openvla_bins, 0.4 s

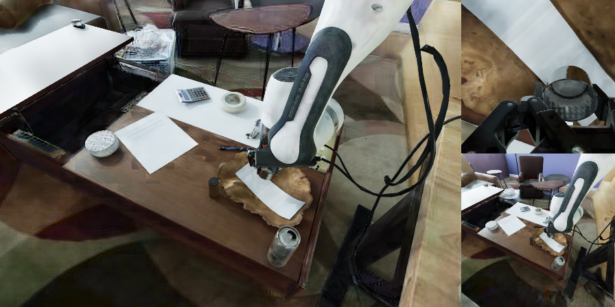R 116 55 757, -2 64 76, -100 -3 -1, 52. Camera 696, 3 -65 -76

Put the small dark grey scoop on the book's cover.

128 127 128 128 128 128 37
